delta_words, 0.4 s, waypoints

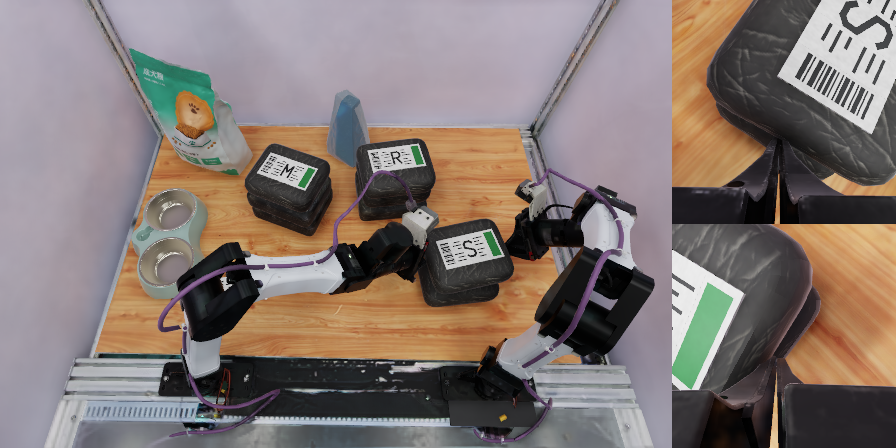R 374 830 426, -62 68 39, 72 29 63, 0. L 183 829 396, 75 48 46, 62 -25 -75, 0. Camera 947, -1 86 51, 100 1 0

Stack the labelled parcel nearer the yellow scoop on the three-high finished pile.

R left 22 up 19 near 10 tipnear 2 tipleft 5 L right 13 up 37 away 3 tipaway 2 cw 1 tipright 6
